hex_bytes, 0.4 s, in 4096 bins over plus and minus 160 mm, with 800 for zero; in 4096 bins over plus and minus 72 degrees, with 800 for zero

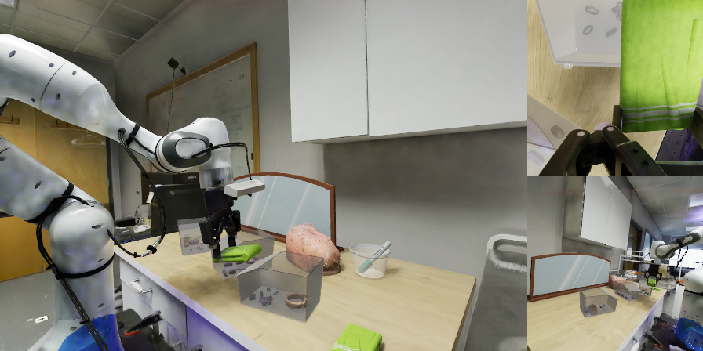R -107 222 665, 9 100 -3, -48 2 -88, 64. Camera 352, 0 4 100, 100 3 0

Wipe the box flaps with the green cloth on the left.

7F571388F7F27F6817B95
